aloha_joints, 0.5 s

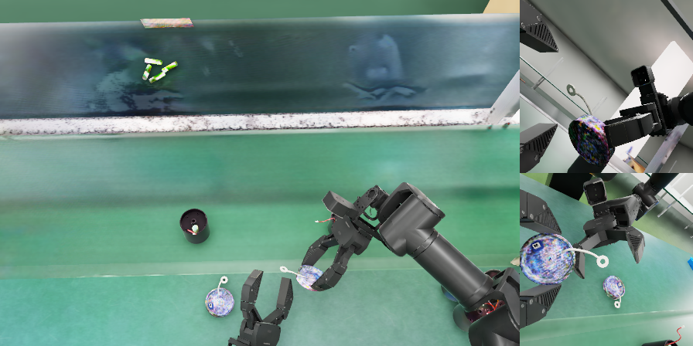R joints -53 -49 54 -100 -31 48 91, 359 -105 135, -50 62 -60, 84 17 -52, 72. L joints 19 21 -42 -119 -54 14 31, 372 -16 153, 94 -26 24, 2 -66 -75, 98. Camera 59 23 1210, 48 -1 -88, -3 -100 0
[0.339, 0.360, -0.739, -2.070, -0.935, 0.244, 0.540, 0.91, -0.923, -0.862, 0.946, -1.737, -0.548, 0.845, 1.580, 0.67]

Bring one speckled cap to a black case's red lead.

[0.339, 0.360, -0.739, -2.070, -0.935, 0.244, 0.540, 0.91, -0.982, -0.779, 0.973, -1.604, -0.652, 0.922, 1.563, 0.56]
